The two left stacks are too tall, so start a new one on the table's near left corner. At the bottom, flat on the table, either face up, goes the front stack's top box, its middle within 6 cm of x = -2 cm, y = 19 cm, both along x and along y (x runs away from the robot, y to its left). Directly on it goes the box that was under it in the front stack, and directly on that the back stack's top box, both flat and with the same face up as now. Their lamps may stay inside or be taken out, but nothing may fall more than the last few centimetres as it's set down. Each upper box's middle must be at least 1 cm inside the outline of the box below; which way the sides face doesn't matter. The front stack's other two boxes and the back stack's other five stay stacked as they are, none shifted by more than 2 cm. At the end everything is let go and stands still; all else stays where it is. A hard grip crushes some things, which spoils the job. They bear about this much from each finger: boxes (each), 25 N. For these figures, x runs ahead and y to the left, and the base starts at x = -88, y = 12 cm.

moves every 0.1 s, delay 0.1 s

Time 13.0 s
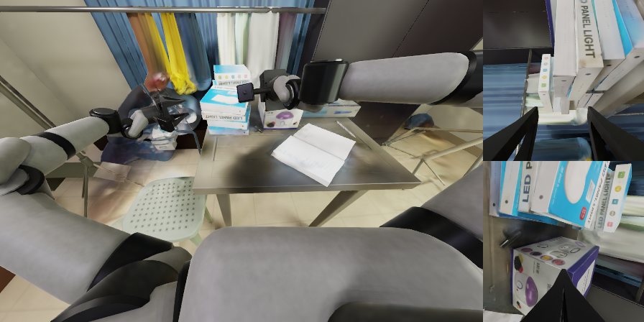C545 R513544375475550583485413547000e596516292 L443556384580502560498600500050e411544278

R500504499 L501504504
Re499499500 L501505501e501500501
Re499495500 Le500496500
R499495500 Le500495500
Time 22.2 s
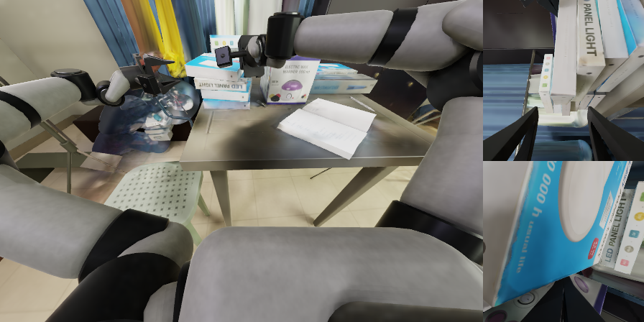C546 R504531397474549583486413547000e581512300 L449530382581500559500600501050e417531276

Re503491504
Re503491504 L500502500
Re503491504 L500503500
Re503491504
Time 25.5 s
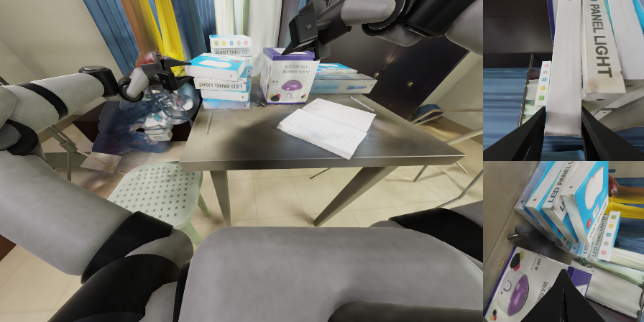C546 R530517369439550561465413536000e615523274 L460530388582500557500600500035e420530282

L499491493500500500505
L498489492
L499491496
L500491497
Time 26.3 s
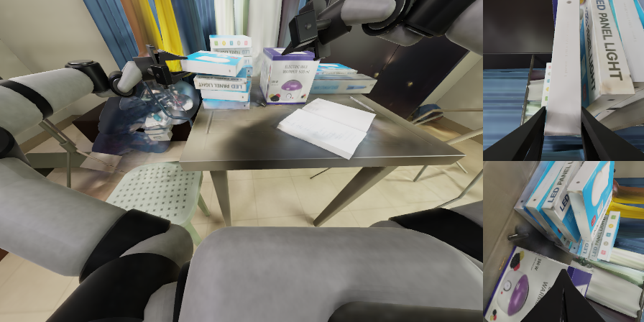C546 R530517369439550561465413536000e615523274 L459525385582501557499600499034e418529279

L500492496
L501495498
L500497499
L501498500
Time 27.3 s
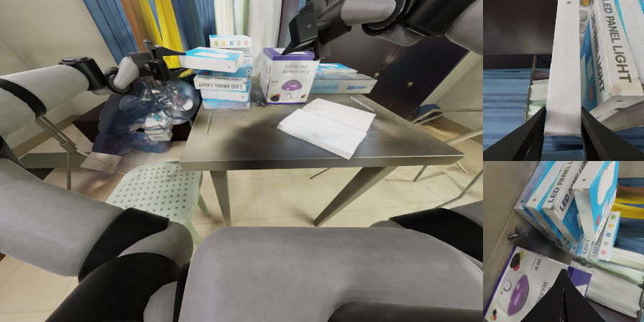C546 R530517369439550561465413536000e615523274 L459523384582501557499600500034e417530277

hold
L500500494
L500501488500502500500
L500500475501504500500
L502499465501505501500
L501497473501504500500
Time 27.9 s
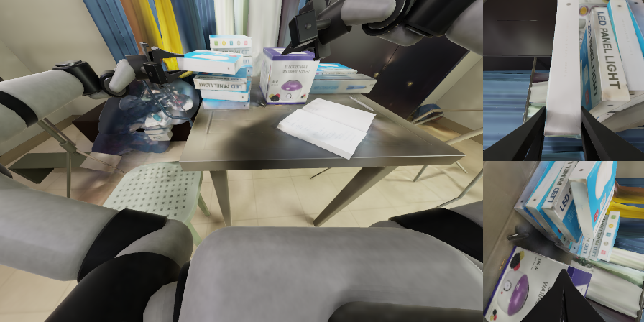C546 R530517369439550561465413536000e615523274 L459524375584501554500600498034e414533272

L498497474502503500500
L500498468501504500500
L502498461501506500500
L499498462501505499500
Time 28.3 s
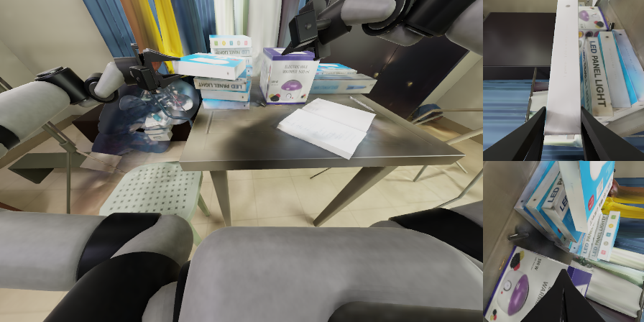C546 R530517369439550561465413536000e615523274 L459524364587502549499600498034e411540262

L500497461502505499500
L500497461502505499500
L500500462501505500500
L500503462501505500500
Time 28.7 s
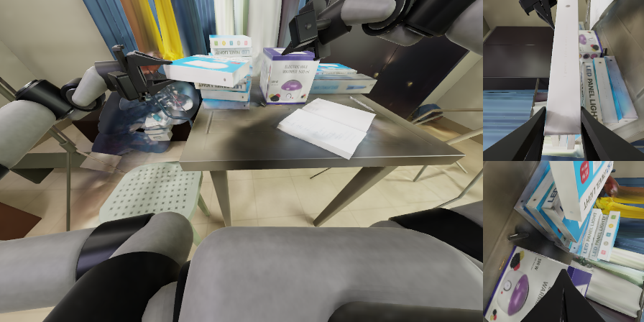C546 R530517369439550561465413536000e615523274 L460523349590501543500600499034e409550253

L500506466501505500500
L499516470500504499500
L499524473500503499500
L499521480
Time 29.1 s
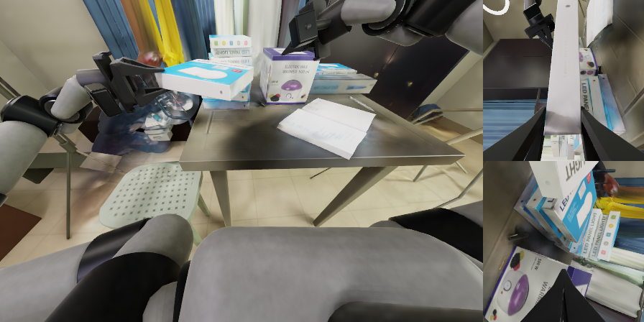C546 R530517369439550561465413536000e615523274 L460527336593500537500600500034e410558246

L499526489500501500500
L501533492
L501534493500502500500
L499534496e504518495
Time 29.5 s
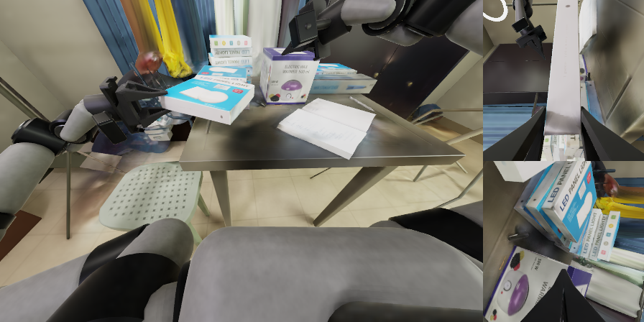C546 R530517369439550561465413536000e615523274 L460538332593501536499600500034e412564241

L499528497e505518497
L501521496
L500514497
L501508498
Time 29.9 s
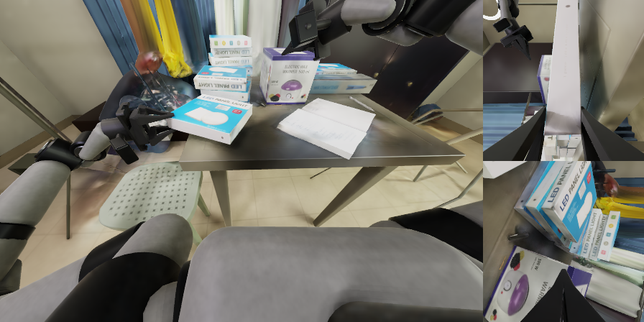C546 R530517369439550561465413536000e615523274 L460548332593501536499600500034e413568240

L501509499
L501509498
L501510498
L501509498
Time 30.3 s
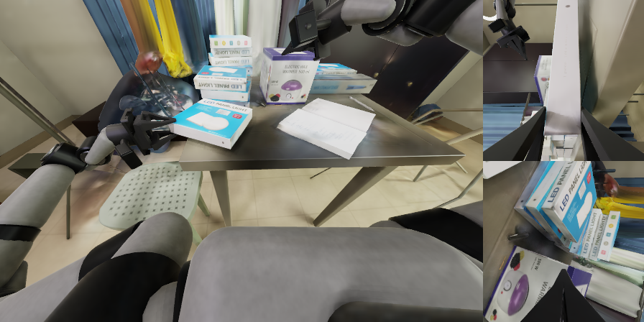C546 R530517369439550561465413536000e615523274 L460551332593501536499600499034e413570240

L501508498
L501507498
L502508499
L502509499
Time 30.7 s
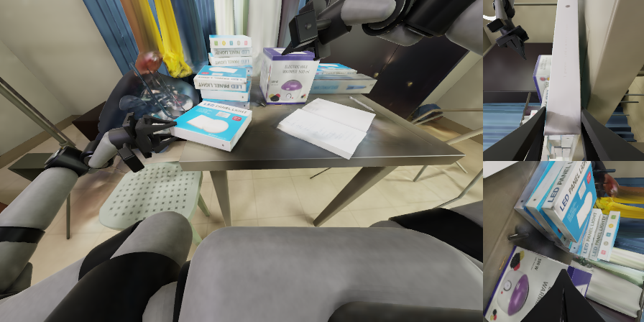C546 R530517369439550561465413536000e615523274 L459553332593499536501600500034e414571240

L502507498
L502506498
L502505498
L502505498
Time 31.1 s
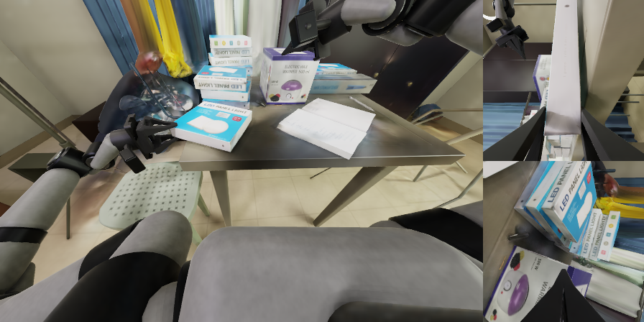C546 R530517369439550561465413536000e615523274 L460554332593499536501600500034e414571240

L502505498
L502505498
L501504499
L501503499
L500503500
L500502500
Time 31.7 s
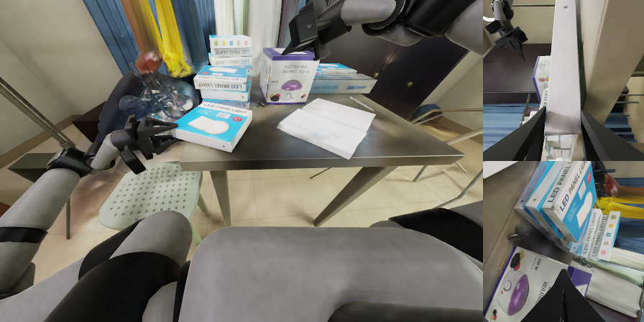C546 R530517369439550561465413536000e615523274 L460554331594500535500600501033e414571240

hold
hold
hold
L500501500500500500530
L500501500500500500530
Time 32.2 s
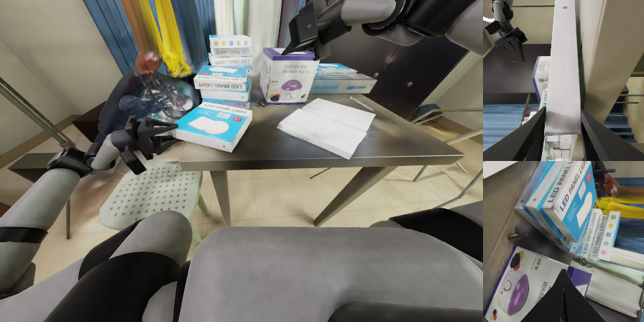C546 R530517369439550561465413536000e615523274 L460554331594500535500600501043e414571240

L500501500500500500519
hold
hold
hold
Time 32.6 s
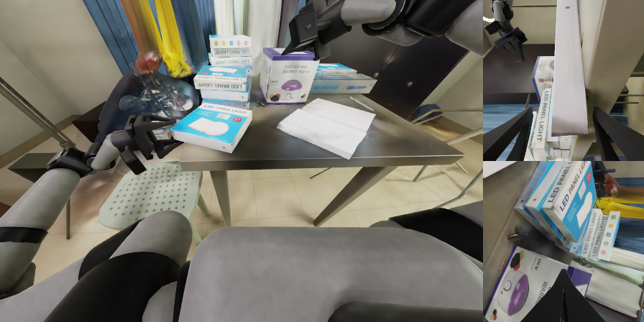C546 R530517369439550561465413536000e615523274 L460554331594500535500600501062e414571240

hold
L496501499
L492501497
R496507503 L483501495
R492512505 L477502494
R485521510 L477499498
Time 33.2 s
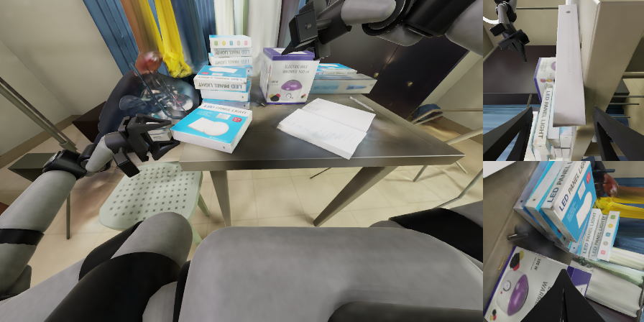C546 R529517369438549561466413535000e614523275 L455554329594498534501600501062e414570239

R479531513 L480497503499498501500
R481529511 L485496504
R483529513 L490492512500498501500
R481529517e487490515 L493489521500497501500
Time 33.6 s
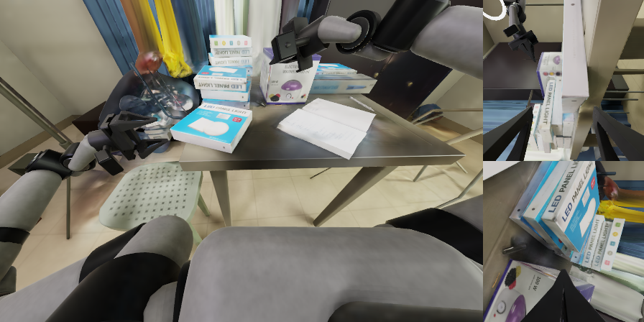C546 R521525373438549561466413534000e611521279 L449552330593499536501600500062e412567241

R482528515e487489514 L495487521
R485523514 L498485525500496501500
R481513513 L500486532500494501500
R483516515 L501487532500494501500
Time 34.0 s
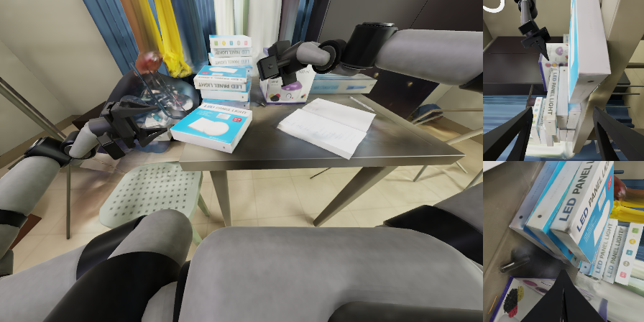C546 R515533379438549561465413534000e606519285 L448547341591499541501600500062e411562247

R485514513 L502487533501494501496
R488516511e486492511 L502489536501493501500e498488519
R488513510e487491509 L502490535500493501500e498487518
R488508506 L503485533502493500500
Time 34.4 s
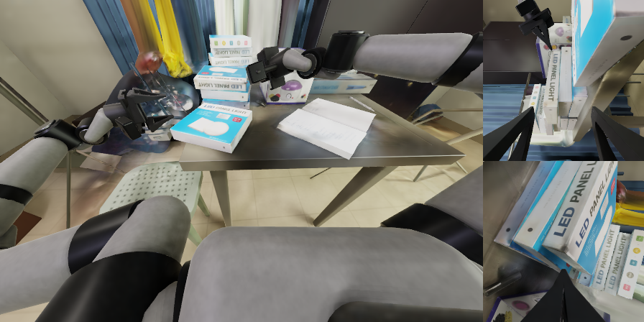C546 R510539384438550561465414536000e601517289 L449545355587501549501600498058e409555254

R486501503 L505487533502493501500
R488500502 L506490531501494501500
R491499501 L504491519502496501500
R494499500 L502489516502496502495
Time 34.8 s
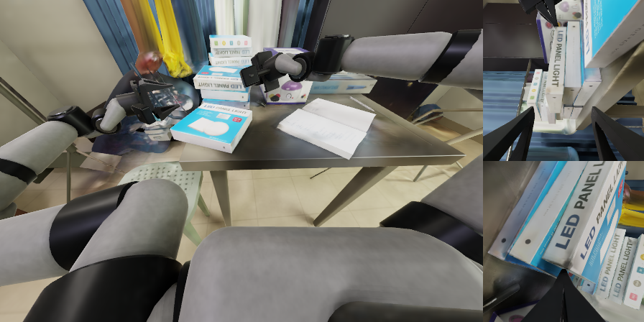C546 R506540385439551561465414536000e598515291 L450542366583500556501600499058e409548260

R494500501 L502492517501496501495
R494499500 L502493516501497500495
R494500500 L501491514502497500500
R495500500 L498494513501496501500
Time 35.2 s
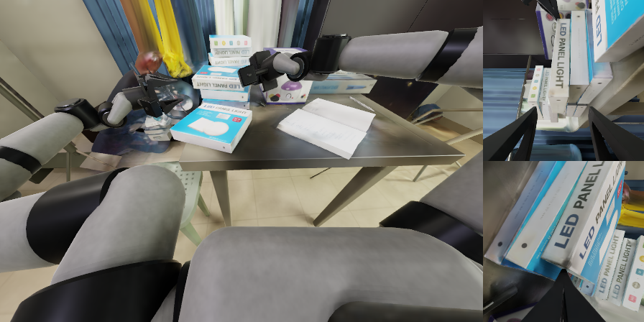C546 R505539385439551561465414536000e598515292 L452539371581500559501600500051e410546263

R495500500e496494500 L499498509
R497500500e496494500 L498500509
R498499500 L498501510500497500500
R499503500 L499499509501497500500
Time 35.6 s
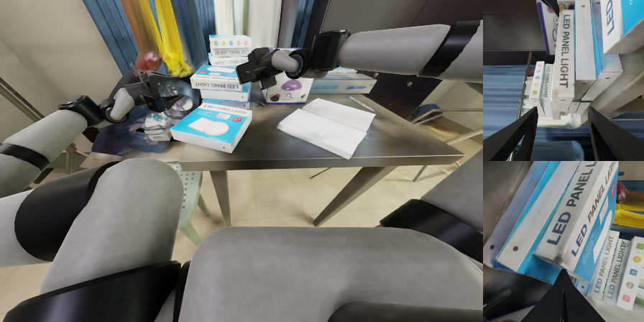C546 R504537385438549561466413535000e597513292 L452539375579500561501600500051e410547265

R499505500 L500499508
R499505500 L500499505
R499503500 L498501504
L497502502
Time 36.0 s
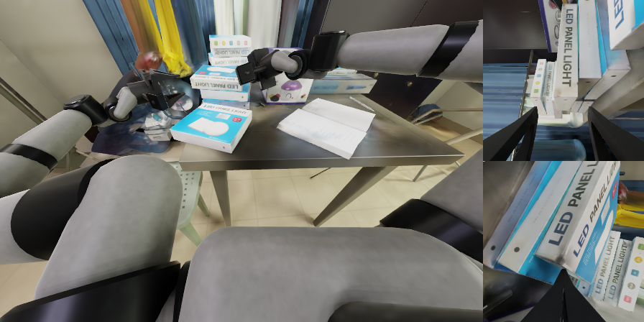C546 R504538385438550561466413536000e597513292 L452537376579498561501600501051e411548266

L497502502
L498502502
L498502502
L499502501
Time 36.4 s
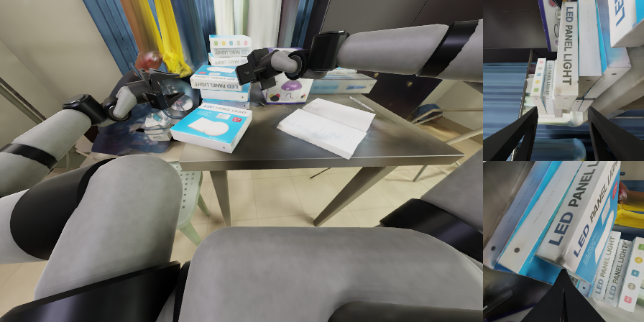C546 R504538385438550561465413536000e597513292 L452538376579499562500600501051e411548267

L499502501
L499502501
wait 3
R505497495 L502501502
R511493490 L504501503
R519486483 L507501505500499500500
R526479481 L510500507
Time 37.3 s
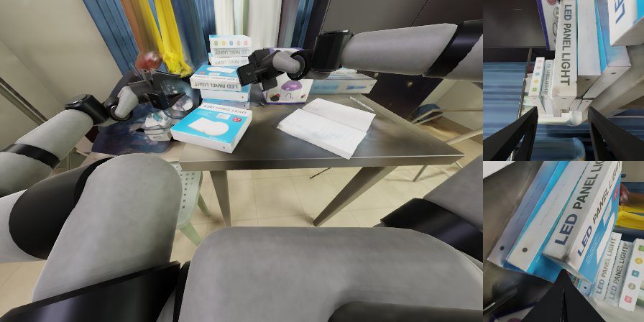C546 R507537381438551560465414536000e600513289 L452538378577500564500600500051e412549268

R524480483 L512500506
R524480483502499500500 L513499505
R527481481 L512499506
R531480482502499500500 L512499506500500500500
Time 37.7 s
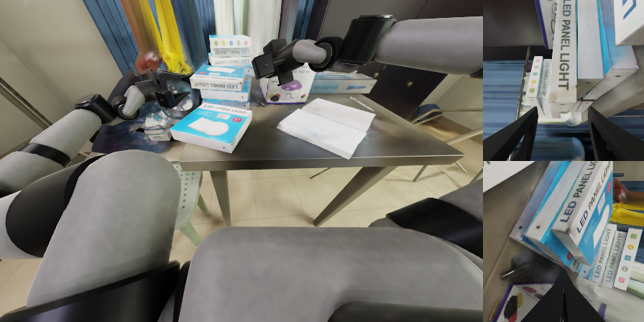C546 R517531374438551560465414537000e608515281 L456539381577500563500600500051e413551270

R532479484502498500500 L510499505
R532481484 L509499504
R533482485501499500500 L510499503
R521490490 L506500502
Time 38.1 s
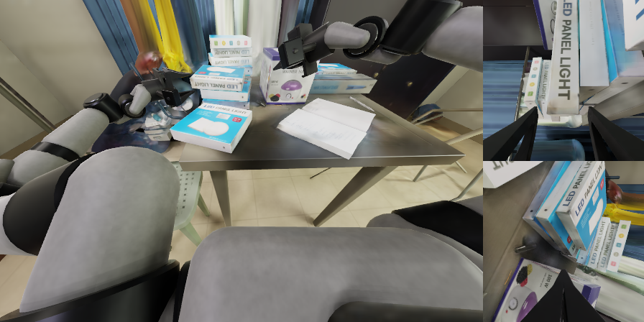C546 R529524368436551558464414536000e615520273 L459538383577500564500600500051e414552272

R521489491 L505500501
R526488486501498499500 L505500502
R530485486 L505500502
R526487491 L504500502
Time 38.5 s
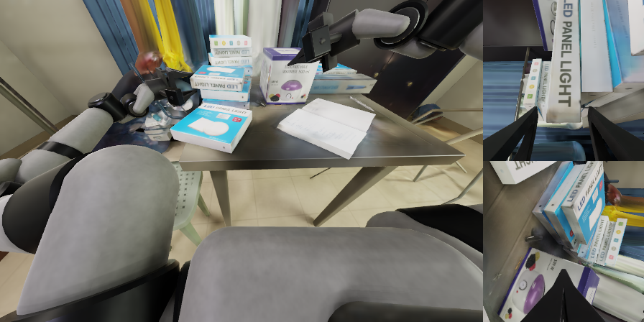C546 R537521363434551556463414535000e619525267 L461538384577500563500600500051e414553273

R521489493 L503501502
R513492495 L502501501500499500495
R507495498 L500501500500499500495
R503497499 L501500498501501500491
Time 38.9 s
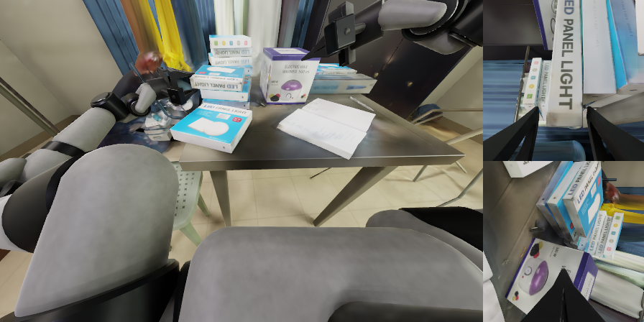C546 R541519361435551556463414535000e621528264 L462538385576500564500600500046e415553273

R502497499 L502500498501501500491
R503498499 L501500498501501500491
R503498500 L500500499500500500491
R502500501 L500500499500500499491
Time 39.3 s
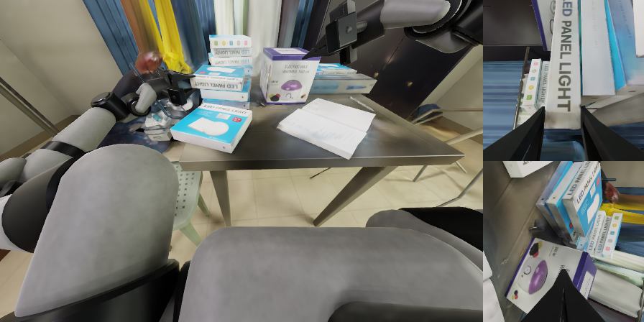C546 R542518361435550557463414534000e621528264 L462538385577500564499600500034e415553273

L501501499500500499491
L501501499500500500495
L501501499500500500495
L500495496500501500495
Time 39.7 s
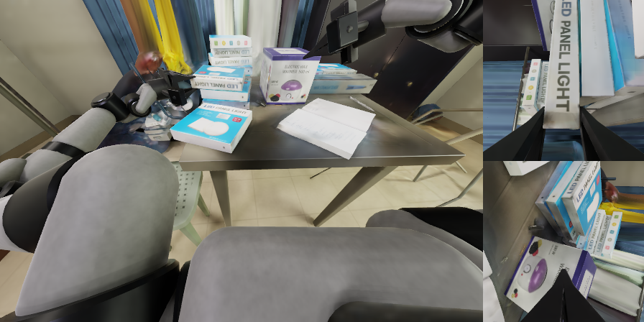C546 R542518361435550557463414534000e621528264 L462538385577500564499600500034e414553273

L499490493500501500505
L498487493
L499490496
L499490497
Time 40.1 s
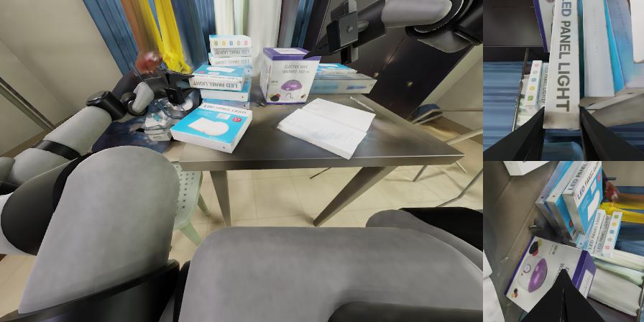C546 R542518361435550557463414534000e621528264 L462537383577501563499600499034e413551271

L499490496
L498489496
L498488496e498499496
L498488497
